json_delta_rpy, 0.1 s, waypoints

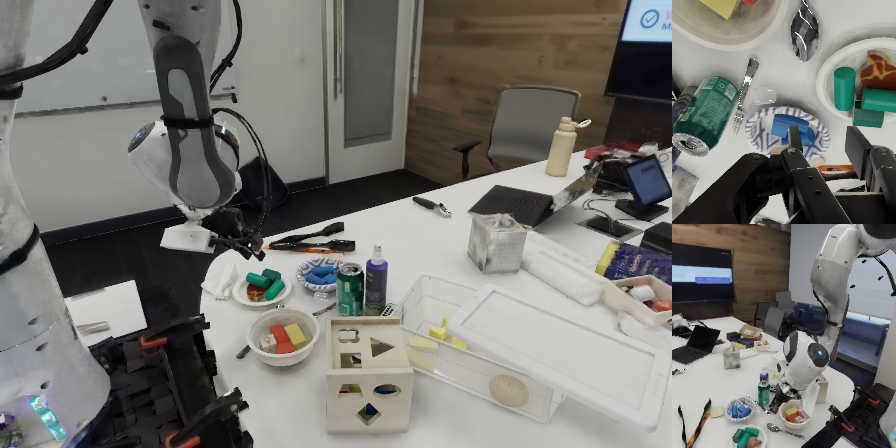R 379 259 174, 52 4 -86, -44 87 -22, 37. Camera 131 -511 636, 46 77 -44, 86 -52 -1

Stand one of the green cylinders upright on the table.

{"arm": {"position": {"x": 5.2, "y": 14.9, "z": -46.5}, "rotation": {"roll": 9.6, "pitch": 2.1, "yaw": 7.5}}}
